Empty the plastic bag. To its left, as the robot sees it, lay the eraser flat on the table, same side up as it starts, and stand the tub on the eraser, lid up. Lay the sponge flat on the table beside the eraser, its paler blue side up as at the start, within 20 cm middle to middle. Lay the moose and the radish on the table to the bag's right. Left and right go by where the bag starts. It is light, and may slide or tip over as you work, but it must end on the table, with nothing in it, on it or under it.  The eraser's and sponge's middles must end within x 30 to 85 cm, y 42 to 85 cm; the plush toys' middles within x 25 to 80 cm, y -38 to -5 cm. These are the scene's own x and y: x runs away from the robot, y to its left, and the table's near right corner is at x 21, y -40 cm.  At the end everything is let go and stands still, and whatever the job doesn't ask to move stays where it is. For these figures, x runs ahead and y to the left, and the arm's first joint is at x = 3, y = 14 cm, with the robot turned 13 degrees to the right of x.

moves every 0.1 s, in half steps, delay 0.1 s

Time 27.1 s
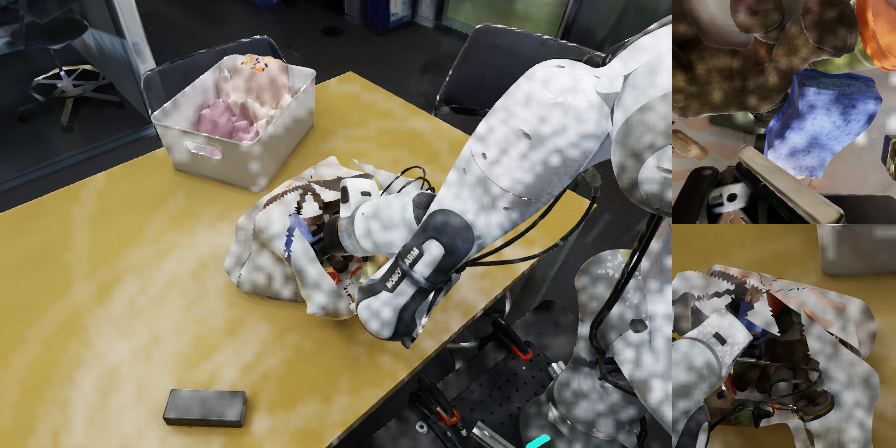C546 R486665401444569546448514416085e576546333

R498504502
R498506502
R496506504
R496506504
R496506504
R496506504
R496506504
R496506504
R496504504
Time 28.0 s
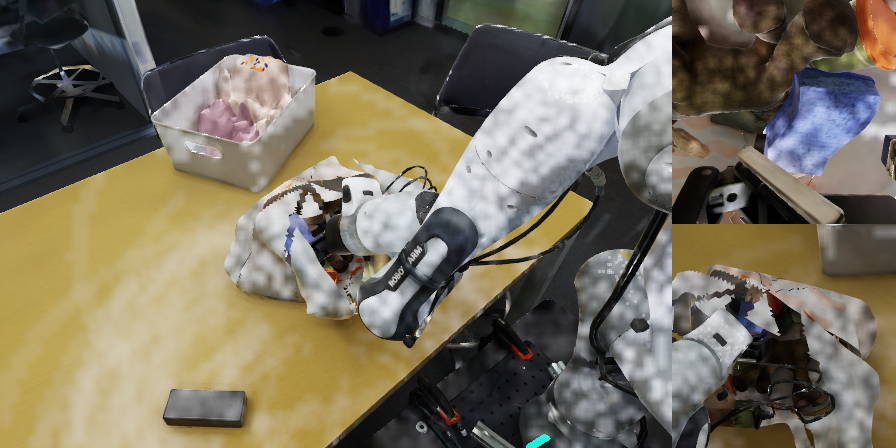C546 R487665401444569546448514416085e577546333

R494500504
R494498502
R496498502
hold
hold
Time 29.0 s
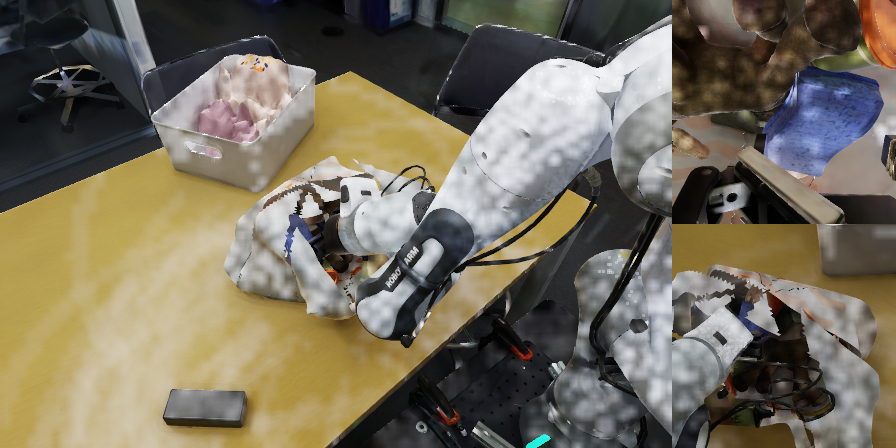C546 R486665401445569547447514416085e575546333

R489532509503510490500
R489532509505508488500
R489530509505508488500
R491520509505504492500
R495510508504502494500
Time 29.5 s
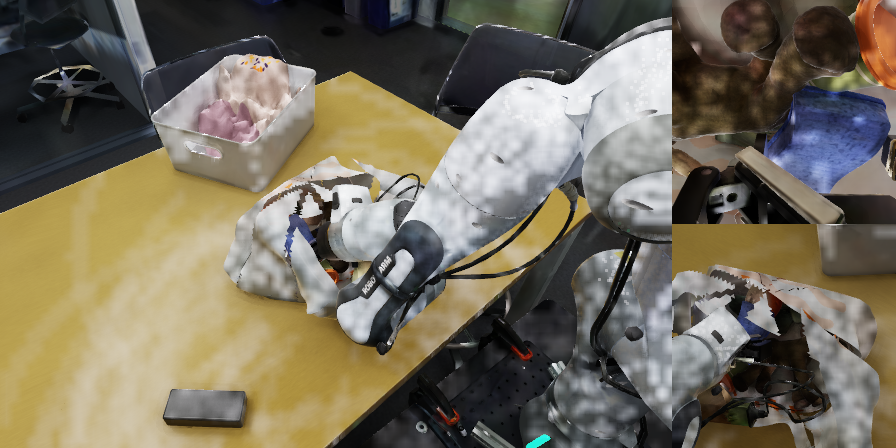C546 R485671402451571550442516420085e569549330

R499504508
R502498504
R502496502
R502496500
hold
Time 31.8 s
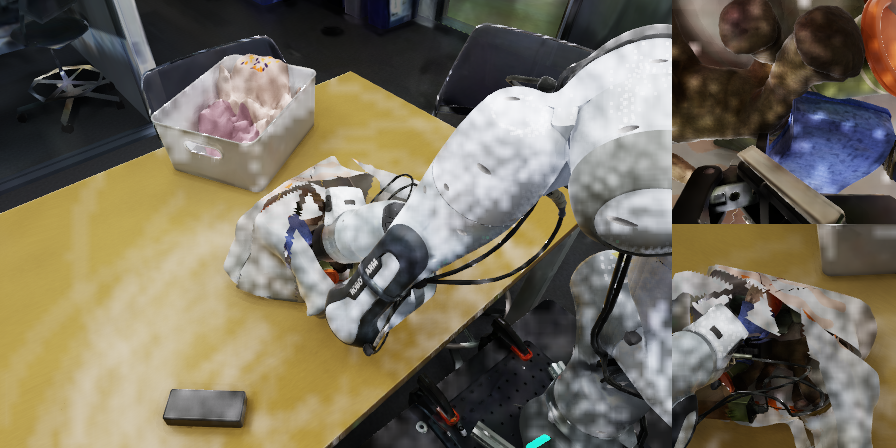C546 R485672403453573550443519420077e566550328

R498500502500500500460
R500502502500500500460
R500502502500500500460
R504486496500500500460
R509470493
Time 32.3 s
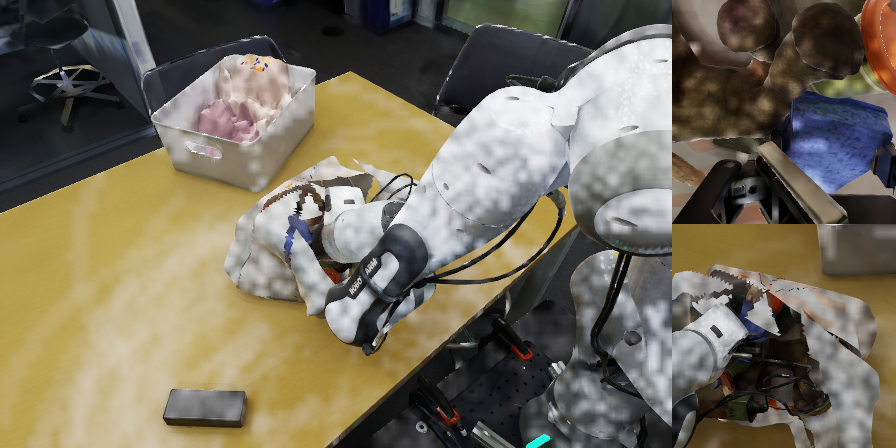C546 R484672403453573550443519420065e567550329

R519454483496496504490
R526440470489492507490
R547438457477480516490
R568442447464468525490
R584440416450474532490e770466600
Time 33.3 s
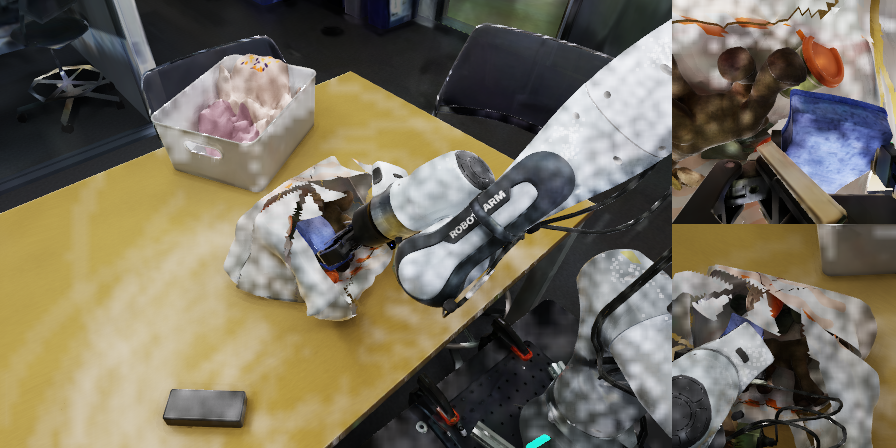C546 R498658389441577523448485416065e610543336

R643378386461502429490e649556238
R679372415469488406490e605552273
R689374439475482400490e563544324
R692378456481478396490e523528375
R670398472489480409490e498516418
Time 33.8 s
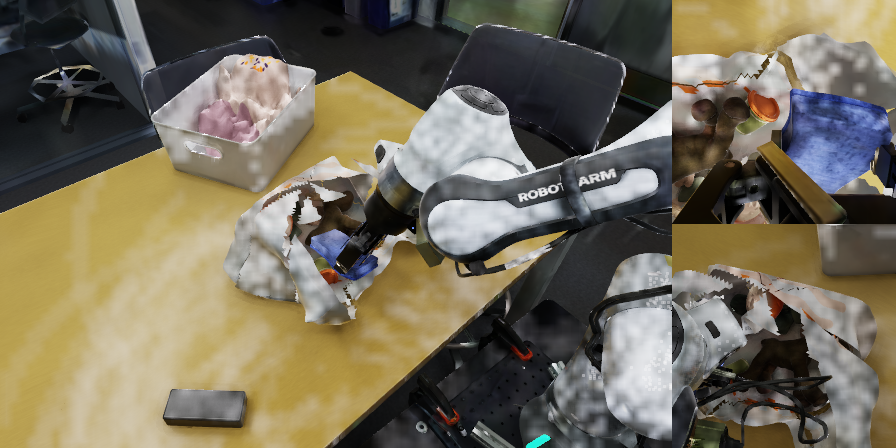C546 R512642371466594500449482416065e629546311

R640416484494486423490e479504452
R590444497498494448490
R546474505502498472490
R519498509503500484490
R511508513505502490490
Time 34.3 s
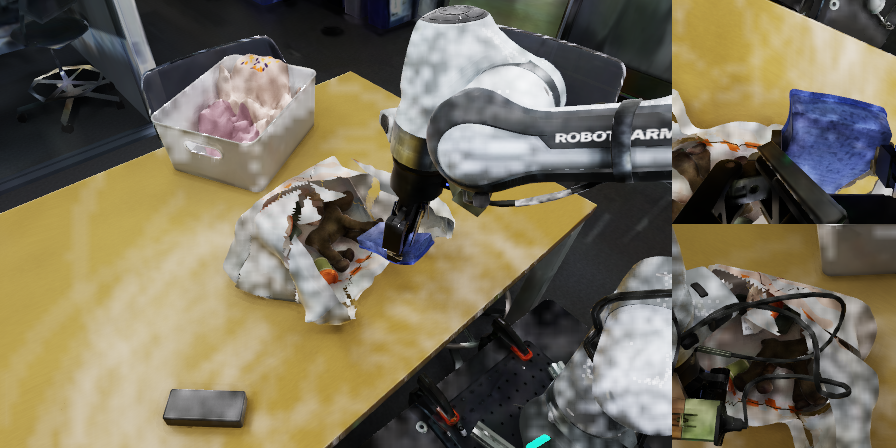C546 R529631367495600494452492413065e630548303

R507506513505502492490
R505504512505502492490
R503502510504502494490
R501500508
R502498504
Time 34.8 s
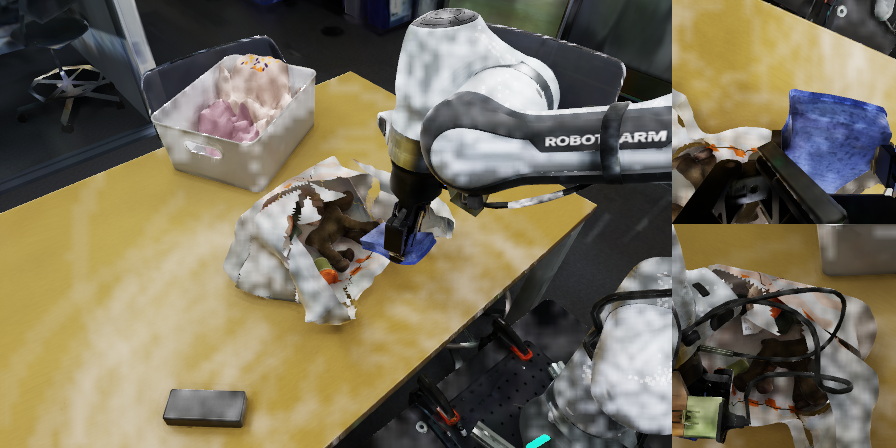C546 R530632368499600495452495412065e629548303

hold
hold
hold
hold
hold
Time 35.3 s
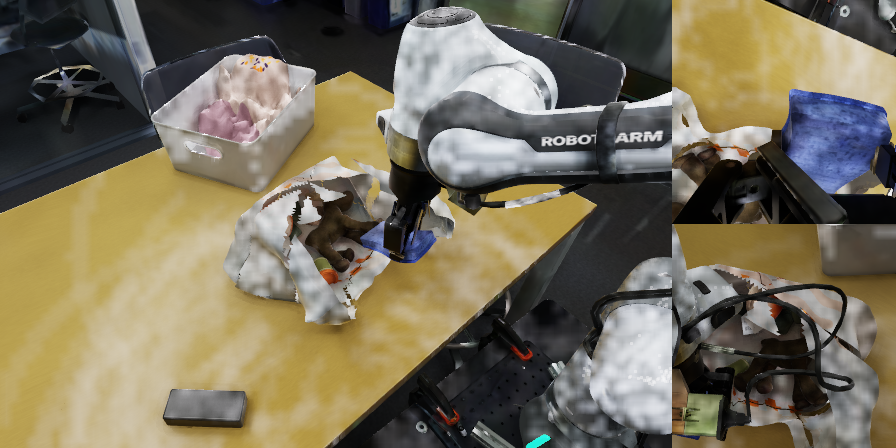C546 R530632369499600496452496413064e628547303

R485500489502498502490
R471500482502494504490
R438500463503488508490
R410502447503482512490
R371504427503476516490
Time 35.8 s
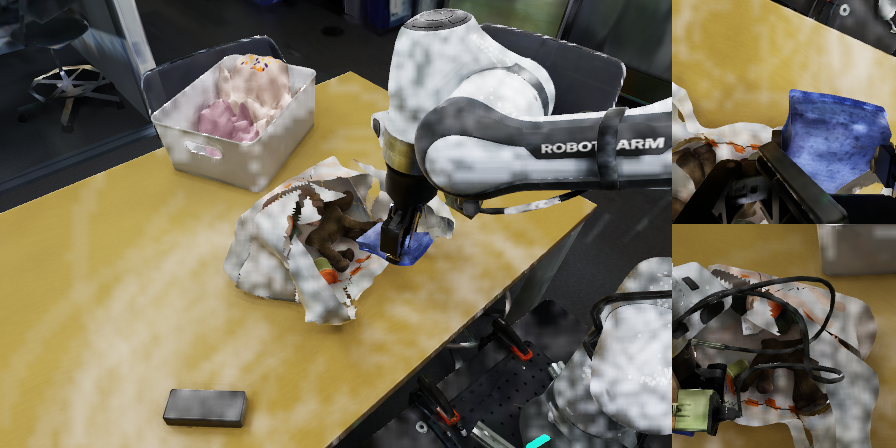C546 R526631366499600498456498410064e626547304

R344506413501472520490
R328508405500468522490
R321508403500468522490
R317508401500466522490
R315508400499466520490
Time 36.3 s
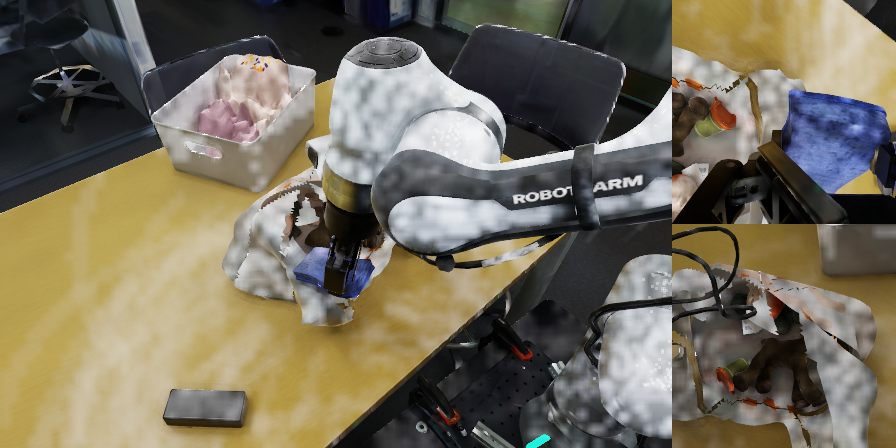C546 R501631351489599502473499404064e620544309

R315508400499466520490
R313508400499466520490
R313508402499466520490
R314508404501466520490
R314506406503464520490
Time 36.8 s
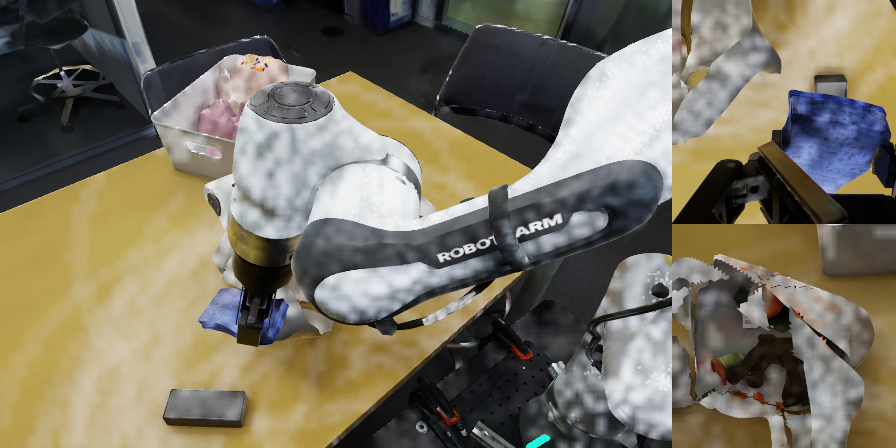C546 R471631332477597501495499400064e602542317

R312508406503464520490
R314520406503464520490
R314534406505466520490
R335578418507468519490
R357618427507472517490
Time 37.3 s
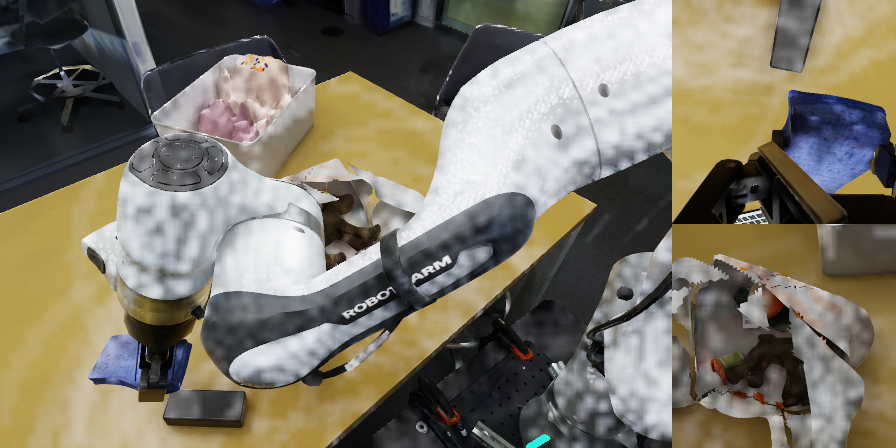C546 R441633316466594499517505402064e579545325

R390656444507476513490
R415678456509480511490
R438674469507486509490
R454662475505490508490
R465628479502494506490
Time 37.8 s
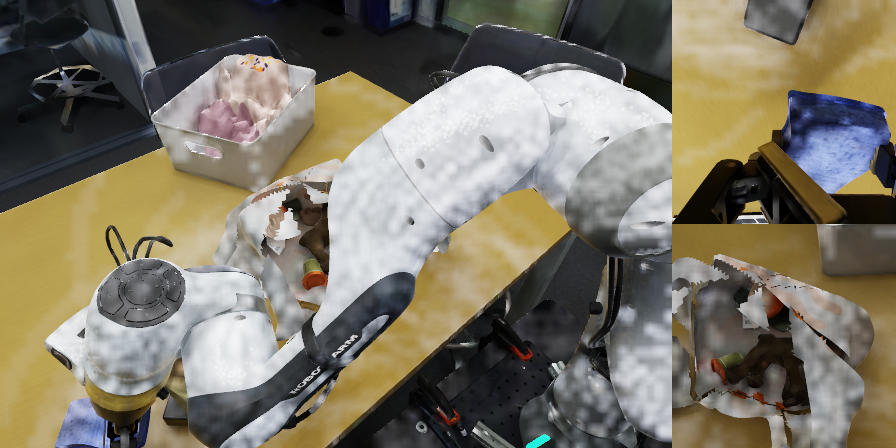C546 R425662308462592500529512405064e557556330

R473598484502496506490
R479566486500498506490
R483548489500498506490
R487536489500498506490
R489532491502498506490
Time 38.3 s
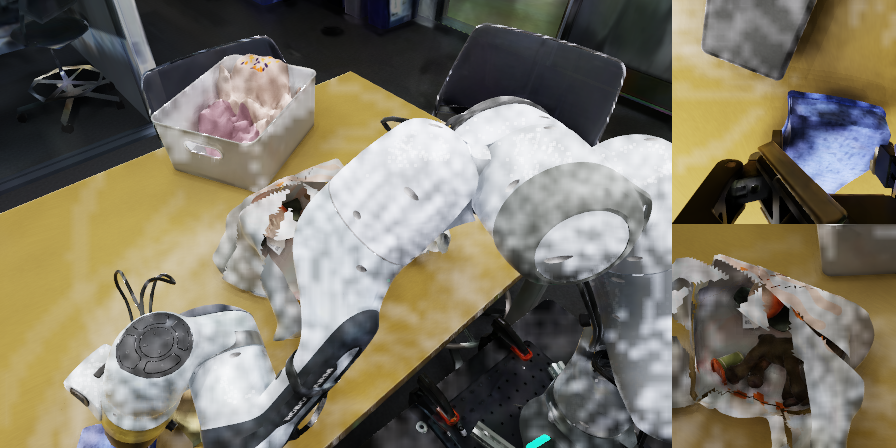C546 R423679307461592500530512406064e547564330

R491522491502498506490
R493514491
R493508489
R493504491
R493502491
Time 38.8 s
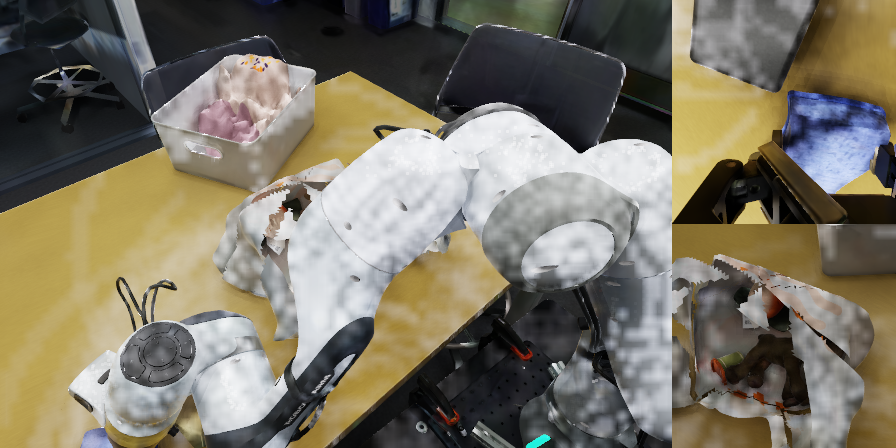C546 R422682307461592500530513406064e545566330

R495502492
R497504492
R498504494
R500504498
hold
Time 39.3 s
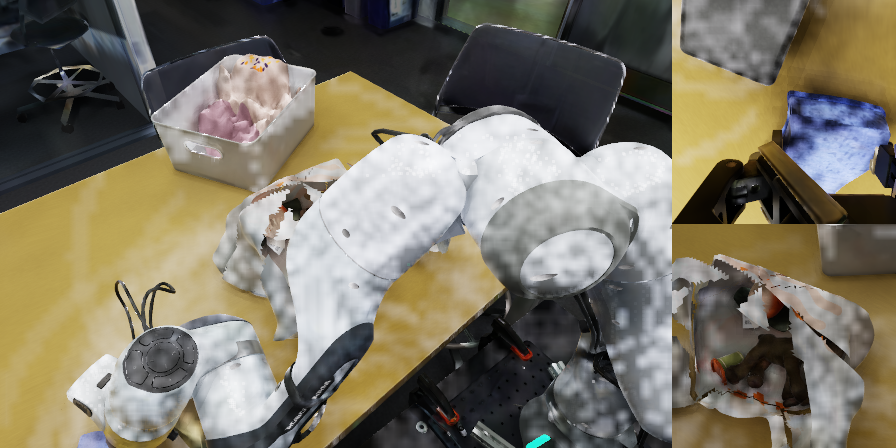C546 R421683306459591500531514406064e544566329

hold
hold
hold
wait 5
R504496500500500500518
R504494500500500500518
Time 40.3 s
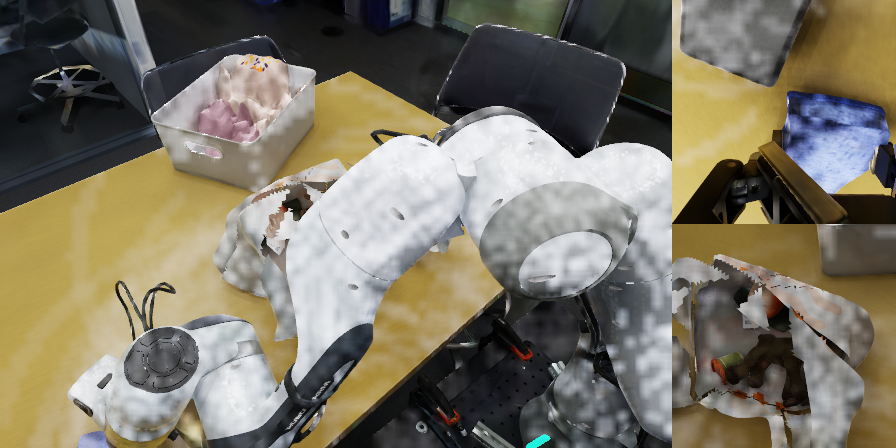C546 R421683306459591500531514406064e544566328

R506492498500500500518
R506490498500500500512
R506472500
R506456500
R508420503496502498500
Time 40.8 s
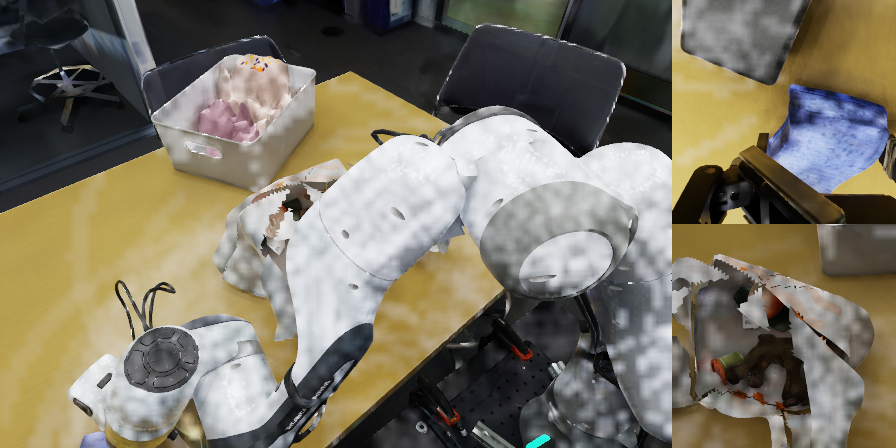C546 R421682306458591500531514406082e545566329

R512392505494506498500
R527356518484512493500
R542330527479518490500
R563320541473522490500
R583320548471526490500
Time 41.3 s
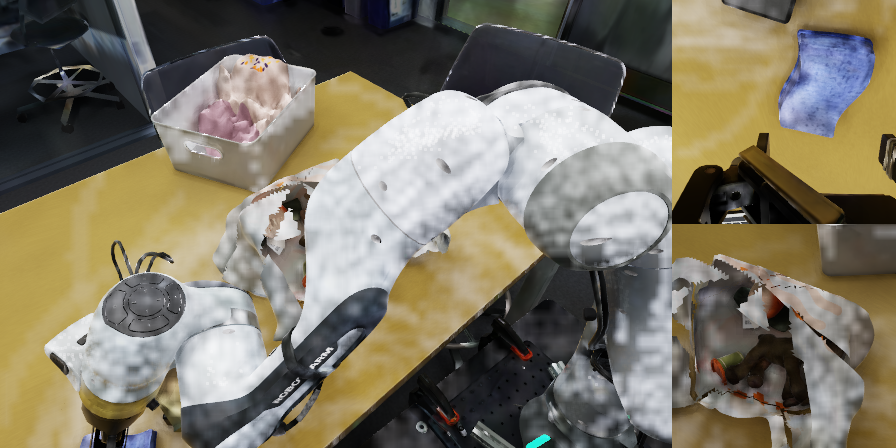C546 R420660308457590495522505403082e554558330

R620352563473530488500
R647382573477532486500
R674428583483534487500
R692460590487534487500
R702484593491534487500
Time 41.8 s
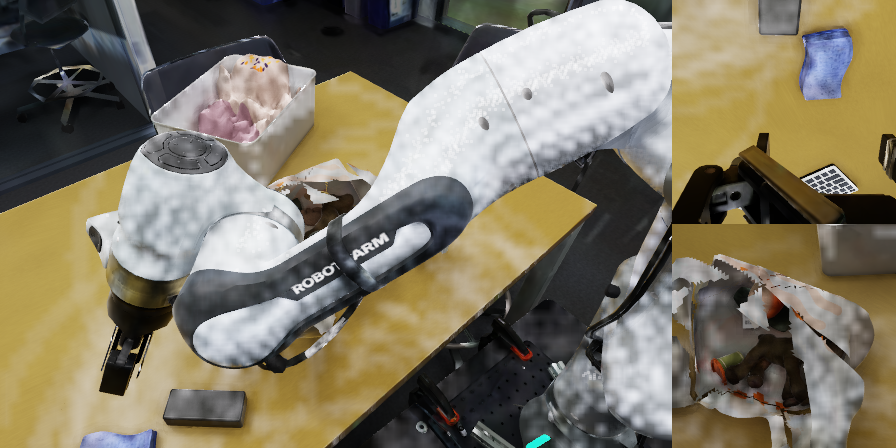C546 R435634322458590489500487401082e576546328

R706492595493534487500
R706492597495536490500
R702490595493536491500
R700488593493536491500
R696488590492534493500
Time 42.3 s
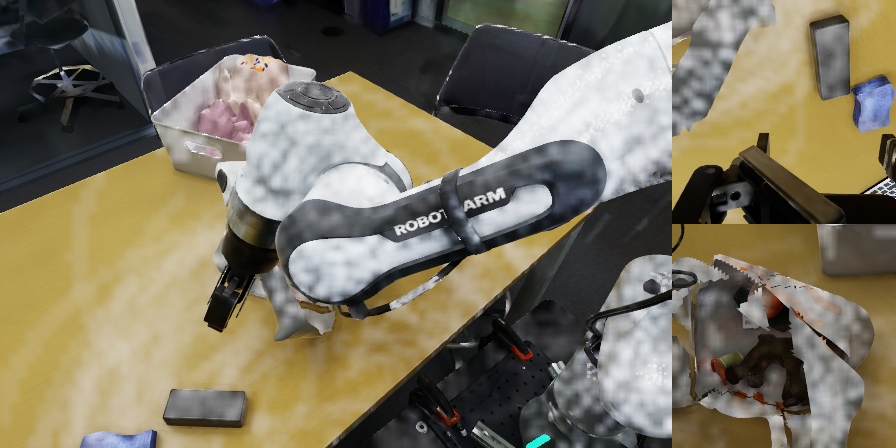C546 R466632342462592494474484405082e602542317

R694486588490534493500
R690488586490534493500
R685488582490534493500
R681488581490536495500
R655506579490532497500
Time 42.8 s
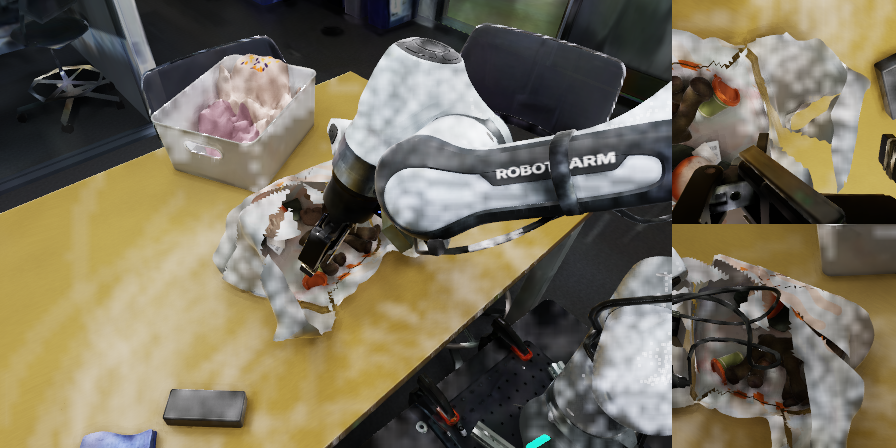C546 R501630364466594499449481416082e622546305

R631522580490530499500
R575564574490524505500
R529598570489520511500
R489620567491514513500
R467632566489510513500
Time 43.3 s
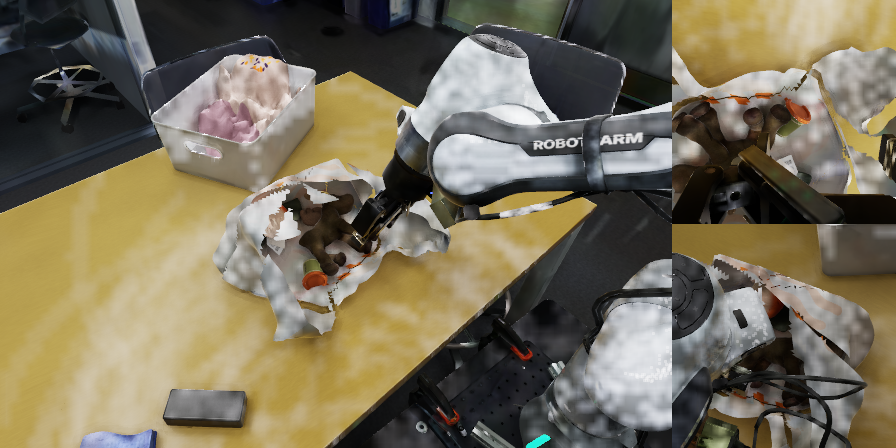C546 R516637379462593501436475428082e627548301

R459628561491504509500
R458618559494500506500
R462592547
R467566540
R470534526
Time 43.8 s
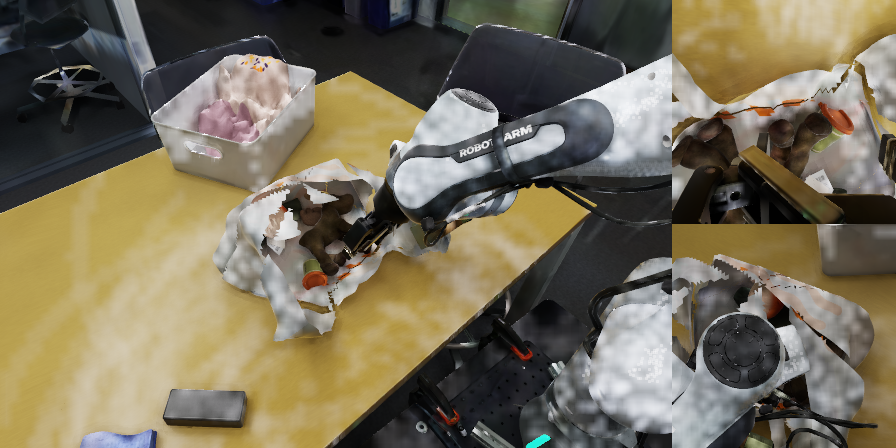C546 R513658389459591500433470432082e613542317

R475512516
R481500509498496504500
R484494503498496504500
R488494501498496504500
R490498499
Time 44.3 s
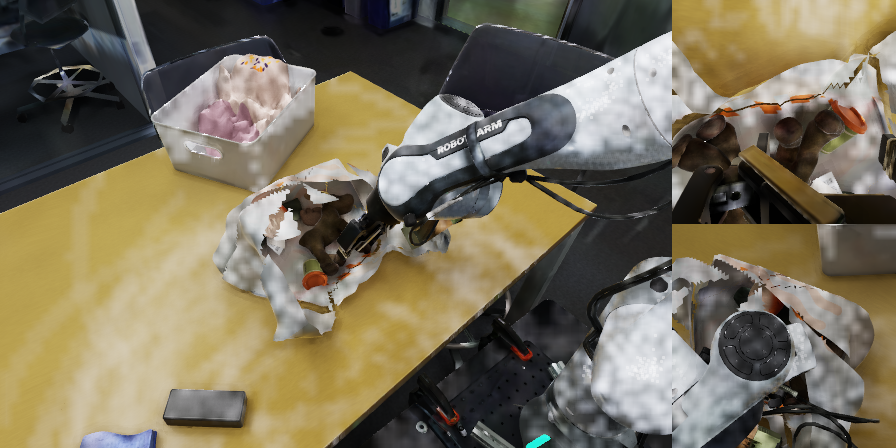C546 R510661392459591500434470432082e608541322

R494502498
R498502498
R500502496
hold
hold
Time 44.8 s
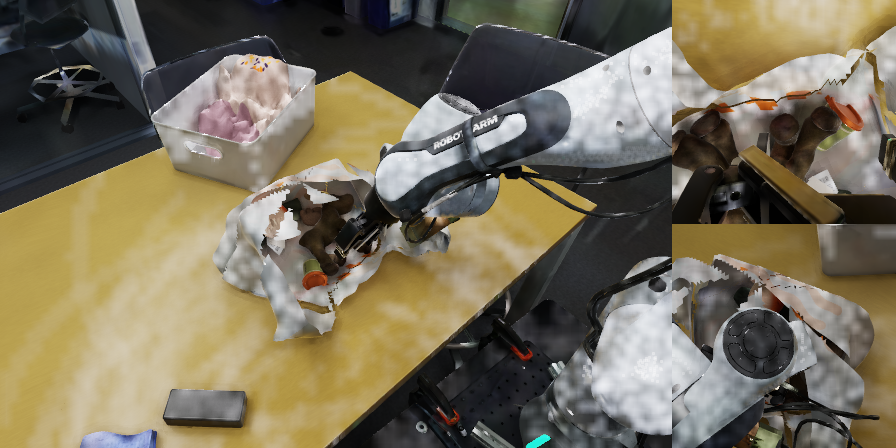C546 R509661392458591499435469431082e607541323

hold
hold
hold
R493510508500502502500
R487524513498502506500
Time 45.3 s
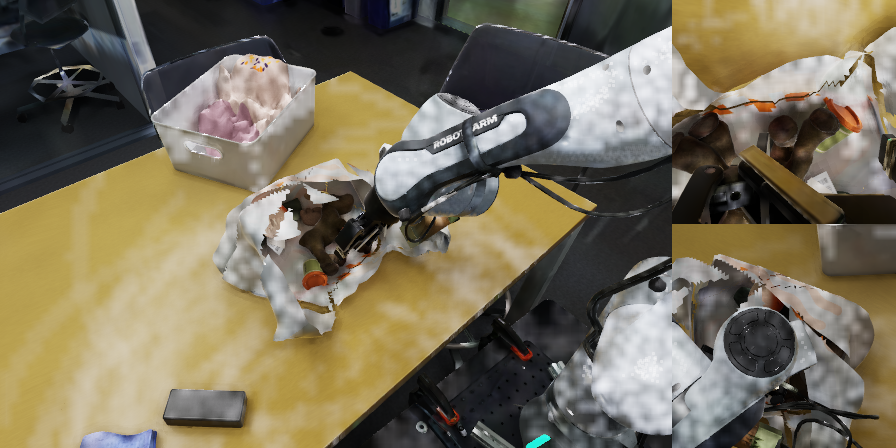C546 R509661391458591498435468431082e606541324

R474544524495502508500
R465562536495504508500
R463566537498504506500
R465566534
R468560526502504500500
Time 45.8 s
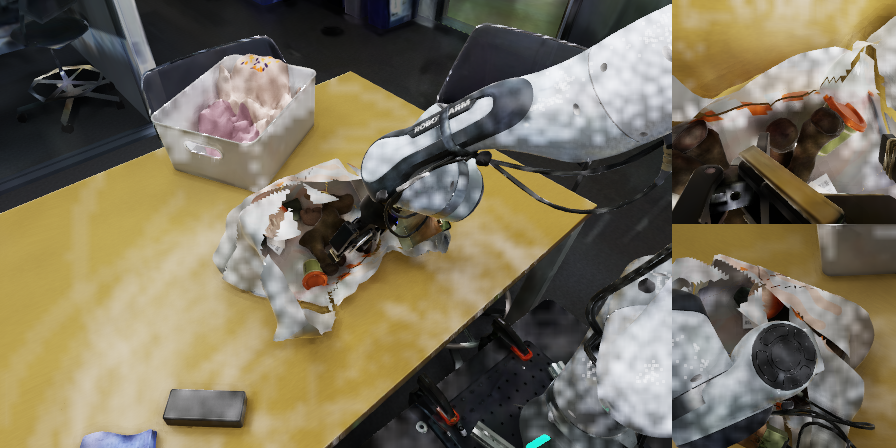C546 R505667393452587493437460434082e600541330

R470552520
R475546514
R479540513504502500500
R489530513
R495522514506502498500
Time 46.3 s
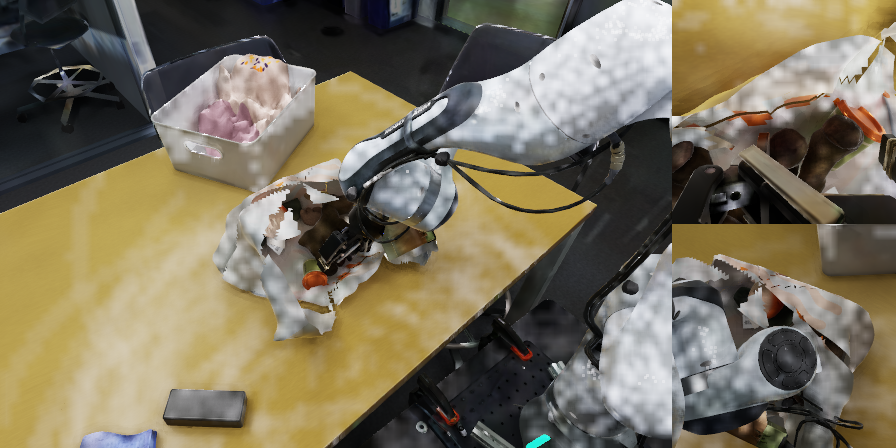C546 R500675394450586492437458435082e590543336

R501514514506502496500
R503510512506502496500
R503508510506502496500
R503508510506502496500
R504508506504502496500
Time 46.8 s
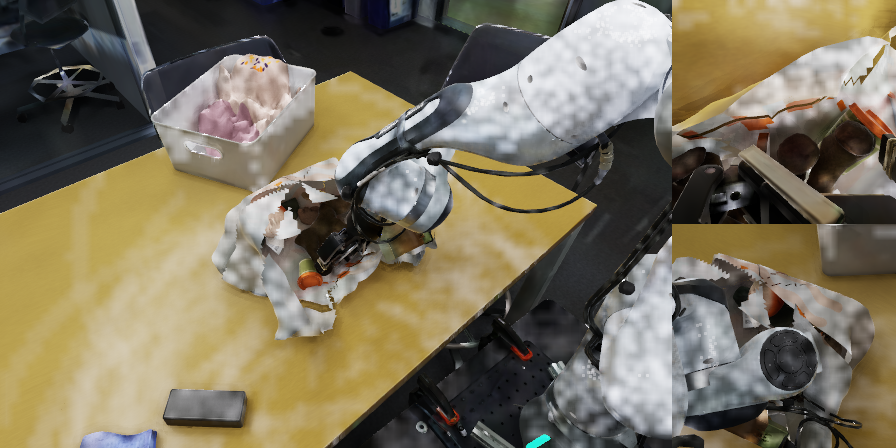C546 R499677395450587493437459435082e588543337

R504506504
R502504502
hold
hold
hold
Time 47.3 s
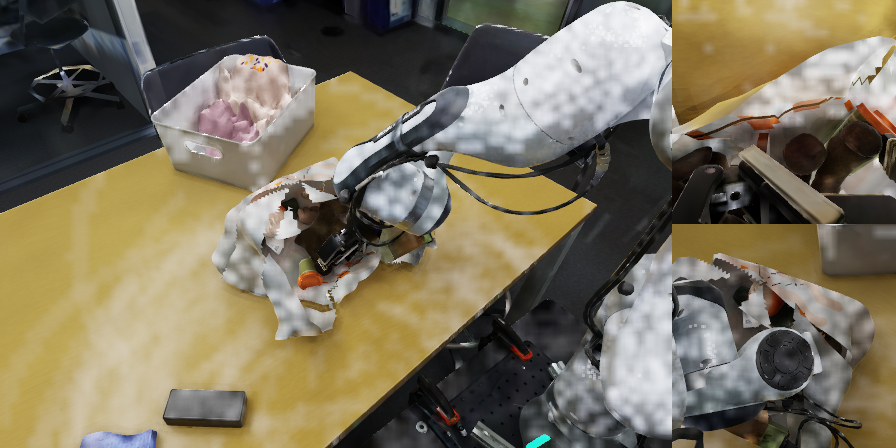C546 R499677396451587495436460434082e587544337

hold
R494498500
R488496499
R484498501
R482500503
R486500503
R490502501
R494502500
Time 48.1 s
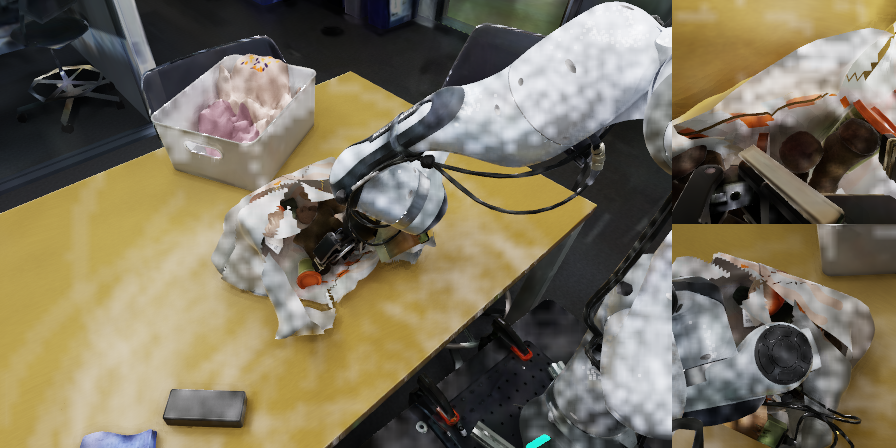C546 R497677397451587495436460434082e586544337

R496500498
R496500498
R496500496
R496500496
R496500498
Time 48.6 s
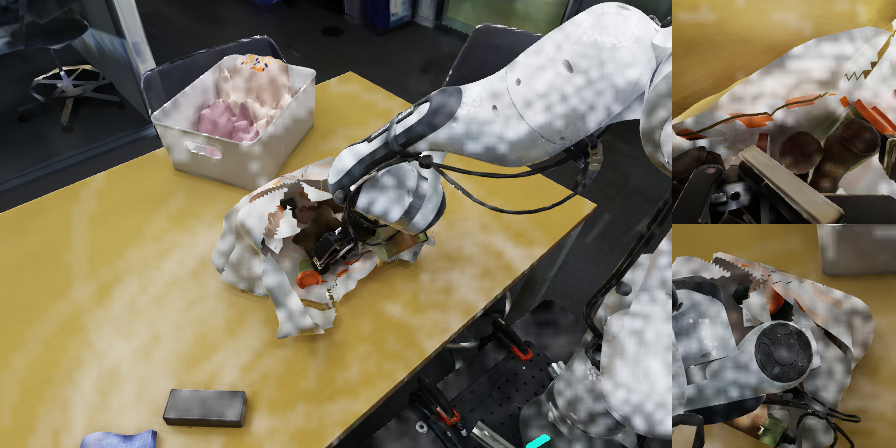C546 R497677397451587495436460435082e586544337

hold
hold
hold
hold
hold
R502500502500500500460
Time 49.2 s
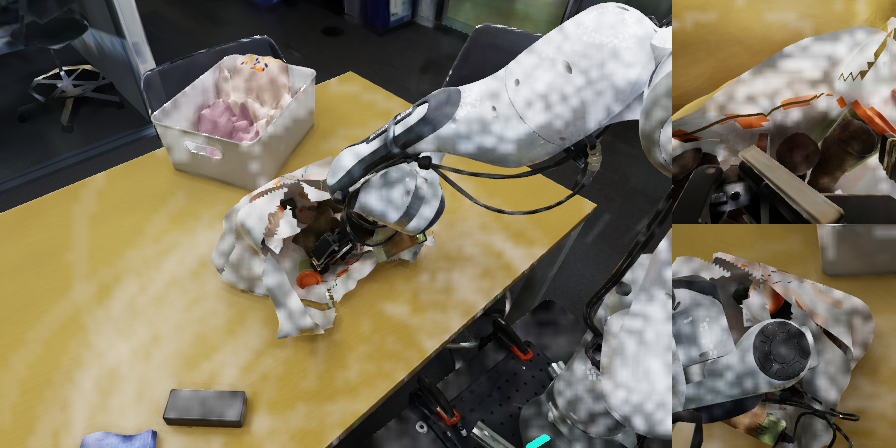C546 R497677396452587495436460434082e585544337

R500498502500500500460
R500498502500500500460
R502500502500500500460
R502502500500500500460
R502500500500500500460
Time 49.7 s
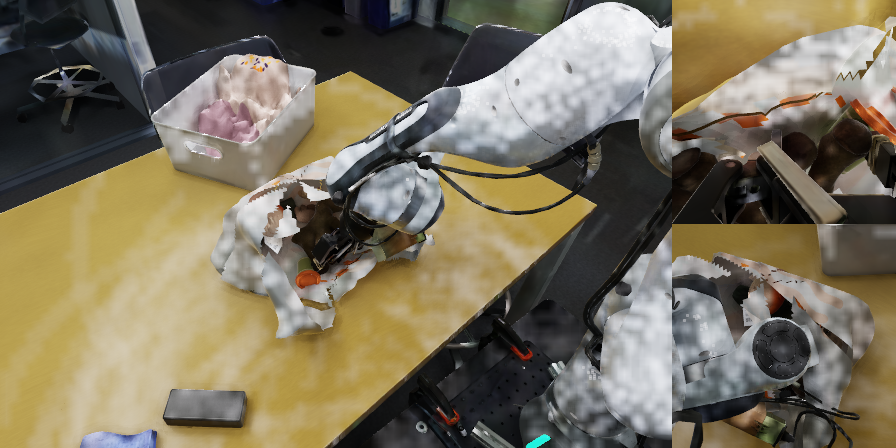C546 R496677396451587495436460434064e585544337

R511490493500496502460
R517480483500492504490
R526466472500486504490
R535452458498482506490
R542440447496478506490
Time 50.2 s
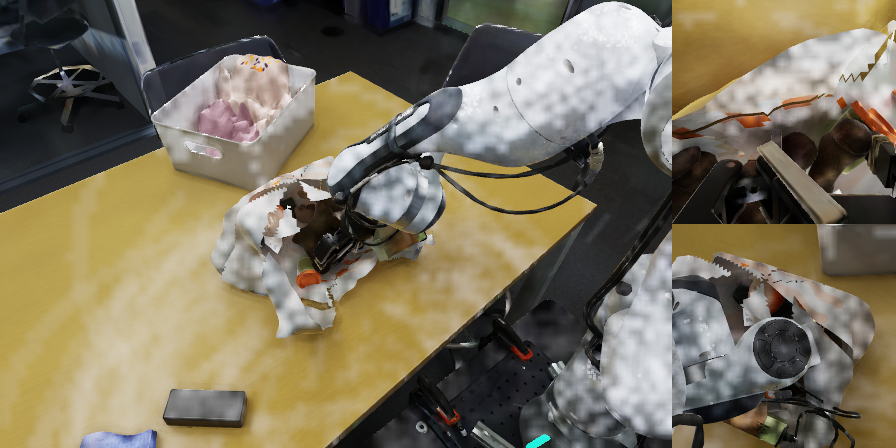C546 R498676396452588494438461432064e588544336

R544430441494478506490
R548420425488472497490
R548414413483468489490
R551406399478462478490
R552404391474458472490
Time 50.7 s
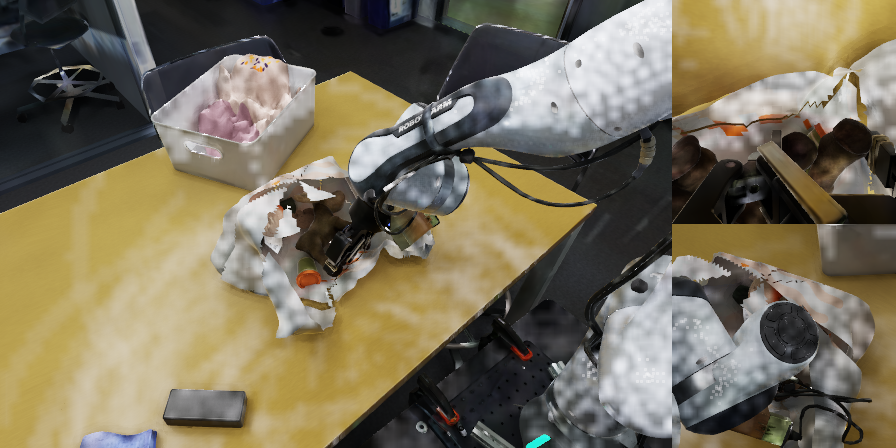C546 R503668387459589481448460425064e597542332

R552400391472458468490
R552400397470458466490
R565396404462462469490
R579394411456468471490
R588382424459480479490
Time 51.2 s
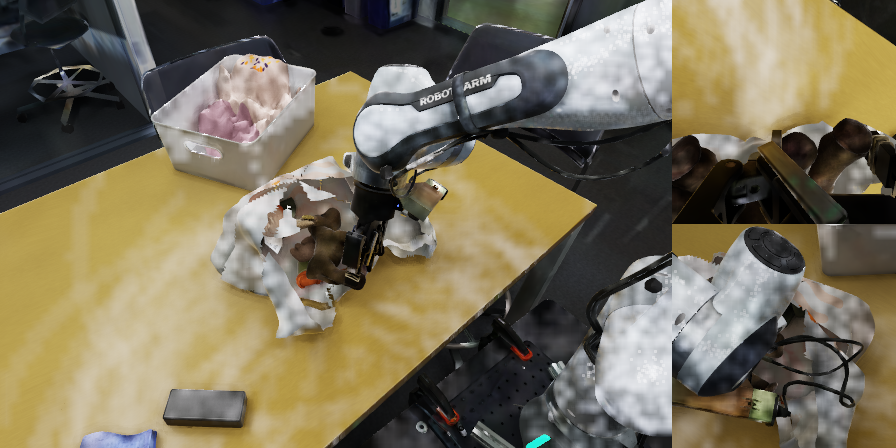C546 R513652368486589456460455421064e606541326

R593372435467490488490
R586370442478498496490
R582370446488502501490
R566392453494504506490
R553414458496502506490
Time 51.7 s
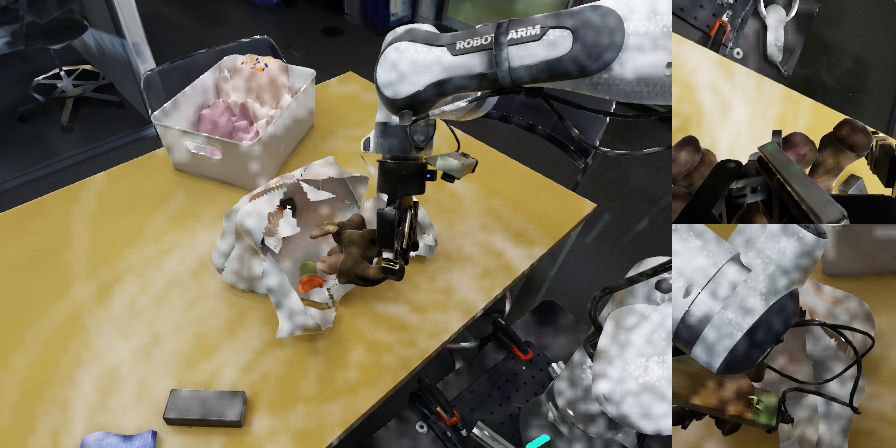C546 R528631358496581442458445427064e613542321

R537446467496502506490
R526472474
R520486479
R515492481
R515490483
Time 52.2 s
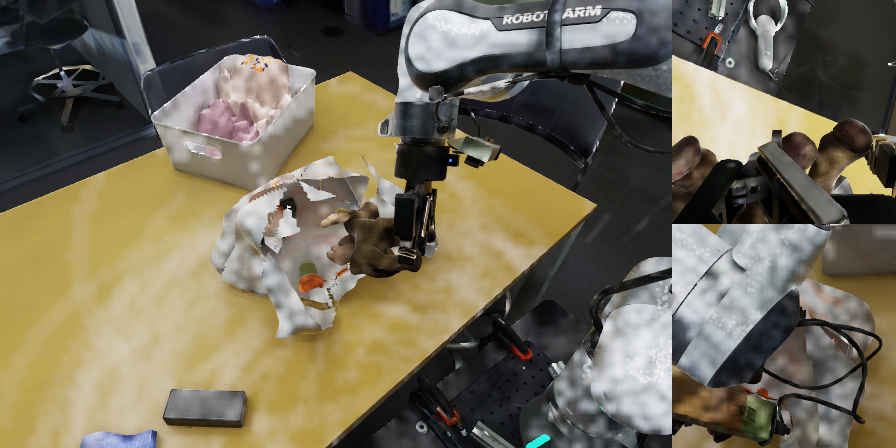C546 R531626356494581442458445428064e619543316

R513488483
R511488485
R507488486
R503492490
R499496492
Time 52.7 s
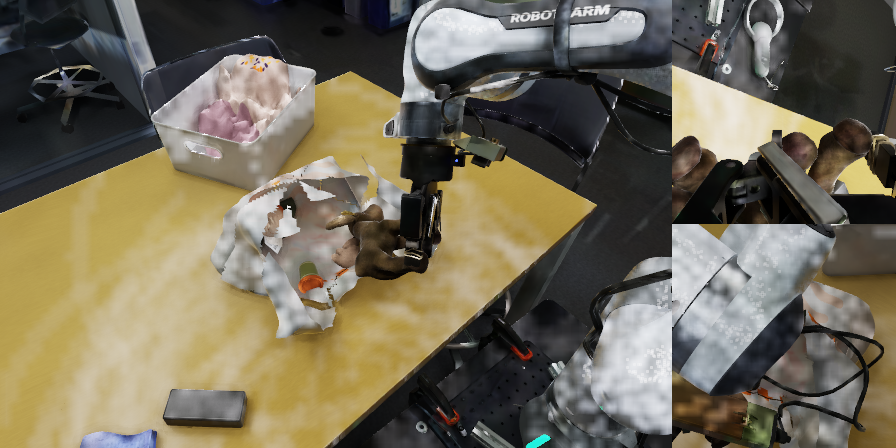C546 R533625355494580441458444429064e621543315

R494498494
R494500496
R494502500
R494502502
R494502502
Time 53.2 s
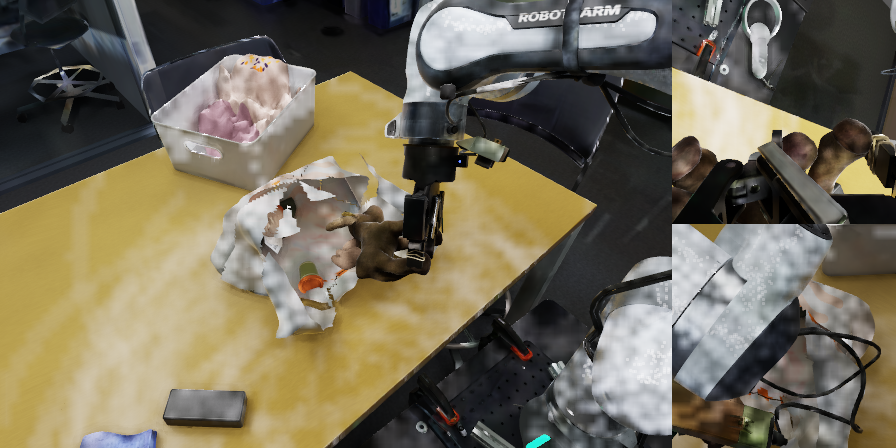C546 R533625354494580440459443428064e622544315

R494502504
R496502504
R496502504
R496502504
R496502504
R496502504
R498500504
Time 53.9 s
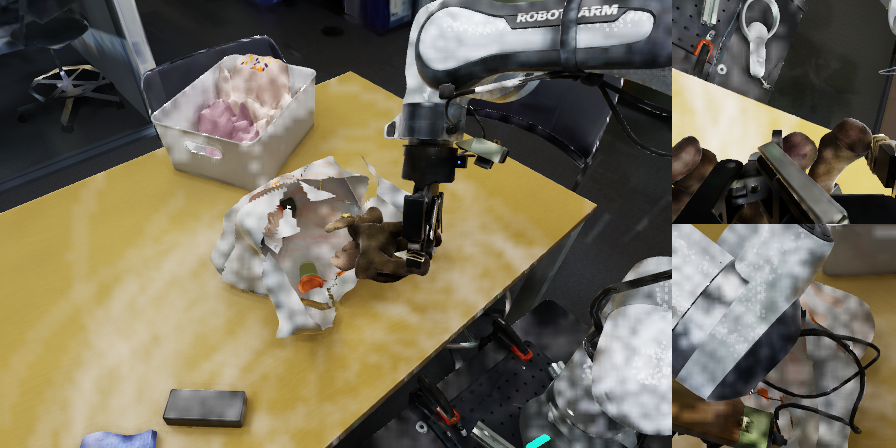C546 R533625353494580440459443429064e622544315

R498498504
R498498504
R498498504
R498498504
hold
hold
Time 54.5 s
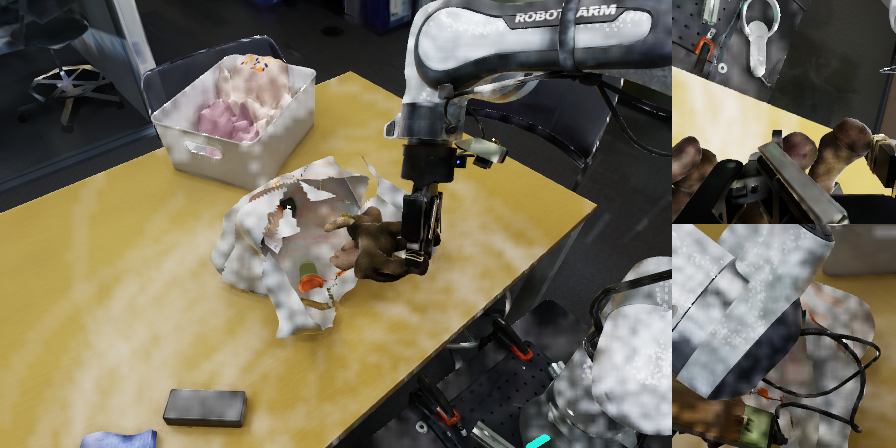C546 R532625354493580440459443429064e622544315

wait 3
R505490512504504500490
R512478525506508500490
R524454550512518503490
R539434573516526505490
R557414604522536508490
R571402625526540508490
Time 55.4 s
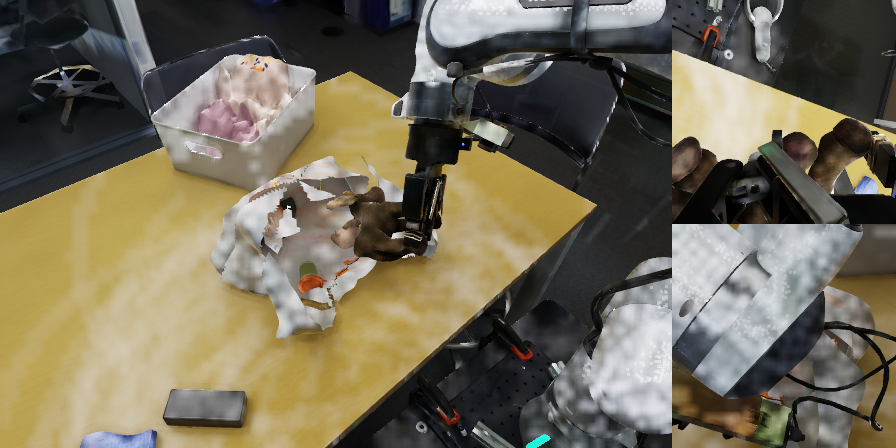C546 R534618364484582446455445430064e623544314

R576416646526540506490
R575436660524538504490
R566468669520534501490
R555492680516532501490
R548512690514528501490
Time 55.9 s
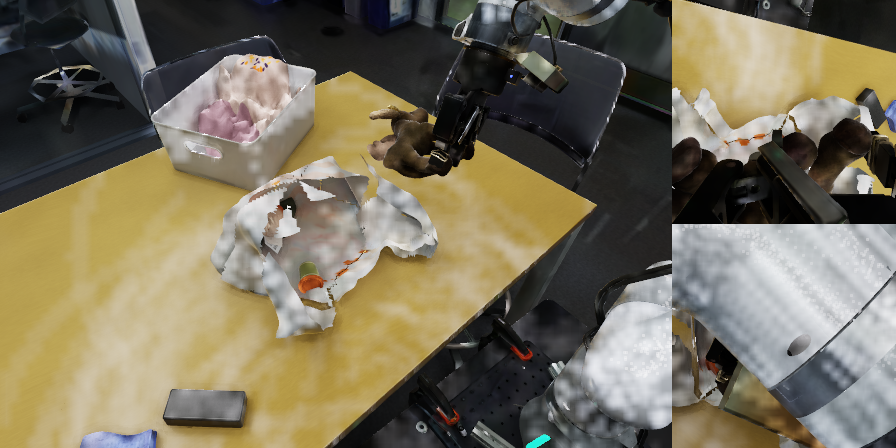C546 R544605390467587463443450434064e625545312

R544522698514526499490
R540534701516526499490
R536538699516526499490
R526544696518528503490
R520550694518528505490
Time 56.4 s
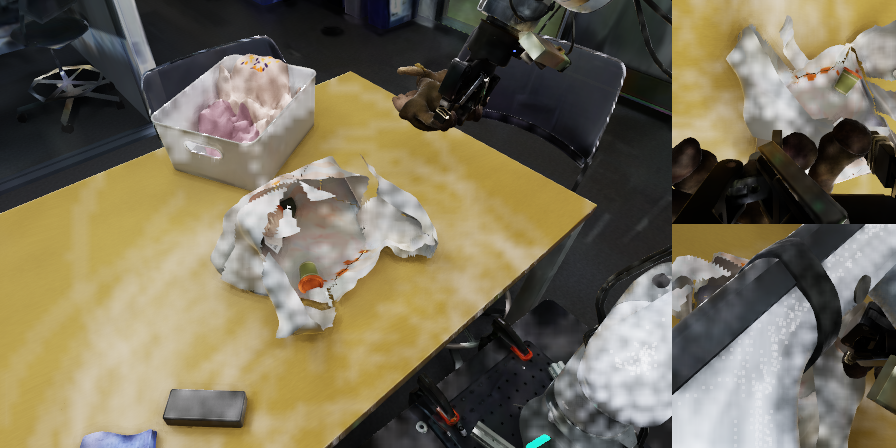C546 R552610426459589480432455441064e615542325

R514560692518530507490
R512570689518532507490
R509588681518530505490
R506602673518530505490
R502622642514524503490
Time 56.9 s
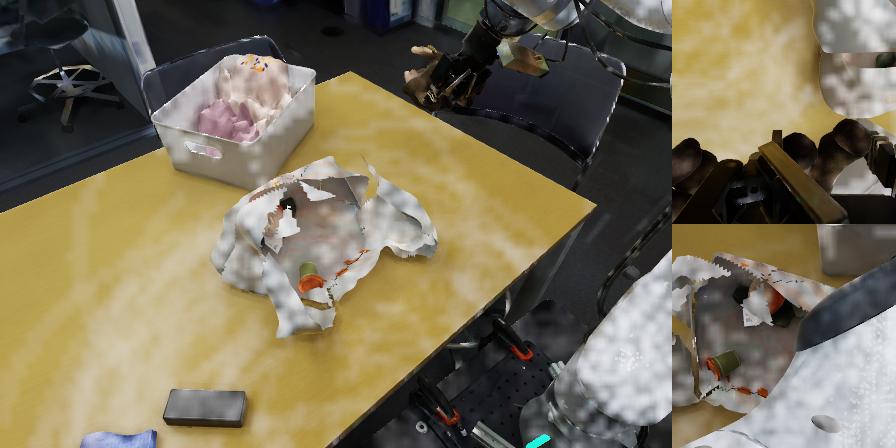C546 R555622460451587500424457452064e603543342

R499636618512518503490
R498650582508512501490
R496656558504506500490
R493656536
R490654523
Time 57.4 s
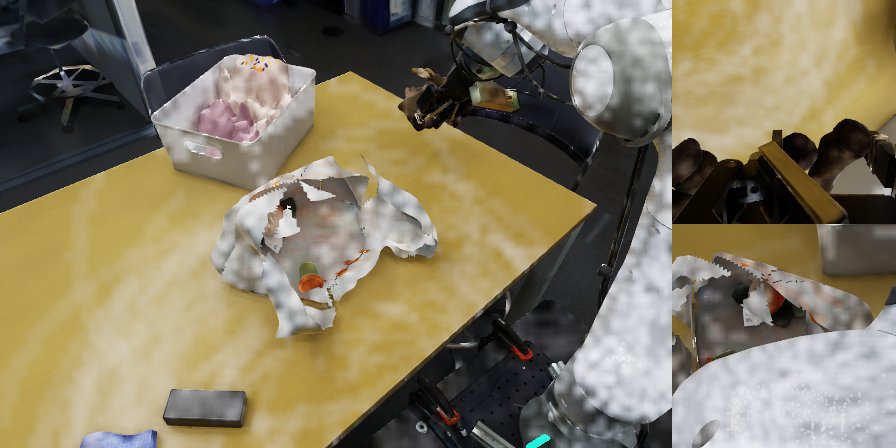C546 R554648478450586510419459458064e590550358

R493630516
R493606512
R495574508
R497548508
R498532506
